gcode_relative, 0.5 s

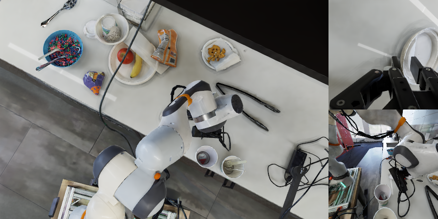R 482 -173 22, -12 50 -86, -20 83 51, 24. Camera 230 -147 1392, 19 4 -98, 23 -97 1

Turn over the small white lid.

G91 G1 X-0.3 Y-0.2 Z0.3 A0.2 B-0.1 C-0.1 S0.3
